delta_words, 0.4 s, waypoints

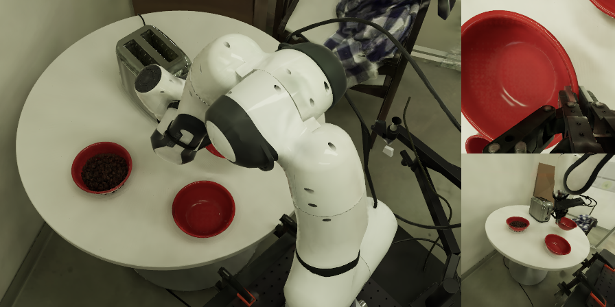R -79 1175 756, 29 95 14, -88 32 -35, 9. Camera 1295, 0 85 52, 100 1 0

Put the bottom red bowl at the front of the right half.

R right 7 up 9 near 14 tipnear 1 ccw 1 tipright 1 close 8
